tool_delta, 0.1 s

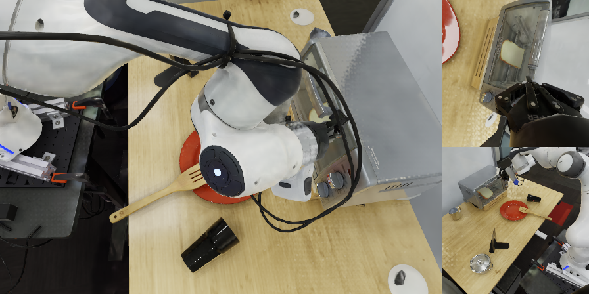R 241 510 285, 70 54 47, 45 -84 29, 0. Camera 747, 0 90 44, 100 0 0

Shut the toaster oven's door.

R489489508500500500501
